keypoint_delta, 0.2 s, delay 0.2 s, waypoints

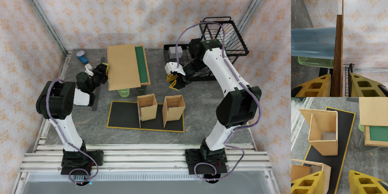R 117 619 425, -68 72 -15, -22 0 98, 32. L -213 701 594, 49 3 87, 0 -100 3, 24. Camera 854, 0 87 49, 100 0 0

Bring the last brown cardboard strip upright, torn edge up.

R501501499500499497498499506 L498499503498504500498495501
